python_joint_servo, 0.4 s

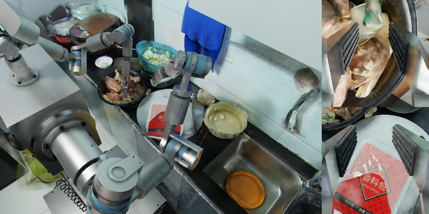R joints 155 -97 -99 -86 40 120 -31, 469 -12 269, 24 54 -81, 95 -32 7, 40. L joints -131 -88 136 -92 -50 120 -17, 397 189 83, -24 -9 -97, -69 -69 23, 33. Camera -21 -562 979, 43 47 -77, 74 -67 1
right.servo_j([2.701, -1.694, -1.734, -1.493, 0.700, 2.087, -0.546])
right.gripper.move(0.040)
left.servo_j([-2.288, -1.539, 2.380, -1.602, -0.868, 2.098, -0.294])
left.gripper.move(0.033)

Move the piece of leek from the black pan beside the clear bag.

right.gripper.move(0.042)
left.servo_j([-2.281, -1.537, 2.378, -1.596, -0.868, 2.088, -0.285])
left.gripper.move(0.035)
